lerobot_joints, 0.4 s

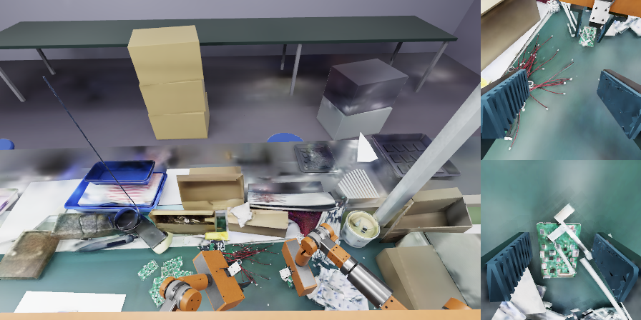R joints 118 -79 -134 -70 27 84 -69, 330 -192 29, 0 1 -100, 97 24 0, 54. L joints -65 -108 127 -107 5 62 38, 306 -1 149, 33 -57 -75, -86 -50 0, 61. Torso joints 359. Base. Camera 60 -1 954, 69 0 -73, -1 -100 0
{"right_j1.pos": 118.1, "right_j2.pos": -79.0, "right_j3.pos": -134.5, "right_j4.pos": -69.8, "right_j5.pos": 27.1, "right_j6.pos": 84.2, "right_j7.pos": -68.6, "right_grip.pos": 61, "left_j1.pos": -65.3, "left_j2.pos": -108.4, "left_j3.pos": 127.1, "left_j4.pos": -107.3, "left_j5.pos": 5.0, "left_j6.pos": 61.7, "left_j7.pos": 37.7, "left_grip.pos": 69, "t1.pos": 358.9, "forward.pos": 0.0, "left.pos": 0.0, "turn_left.pos": 0.0}

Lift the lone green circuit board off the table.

{"right_j1.pos": 117.8, "right_j2.pos": -79.5, "right_j3.pos": -134.9, "right_j4.pos": -67.2, "right_j5.pos": 26.9, "right_j6.pos": 81.9, "right_j7.pos": -69.1, "right_grip.pos": 61, "left_j1.pos": -65.3, "left_j2.pos": -108.4, "left_j3.pos": 127.1, "left_j4.pos": -107.3, "left_j5.pos": 5.0, "left_j6.pos": 61.7, "left_j7.pos": 37.7, "left_grip.pos": 70, "t1.pos": 358.9, "forward.pos": -0.1, "left.pos": -0.3, "turn_left.pos": 0.0}
